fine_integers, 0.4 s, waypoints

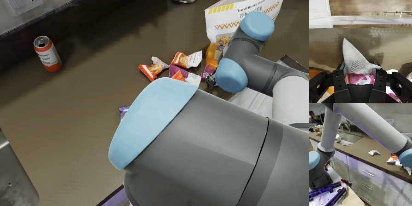R 502 -432 24, 20 3 -98, -16 99 0, 48. Camera 137 1 746, 46 -24 -85, -48 -88 -1
50248,-43191,2403,-2395,29252,251,4812

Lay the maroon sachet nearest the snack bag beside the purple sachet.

49115,-43080,5739,-2403,29255,259,830
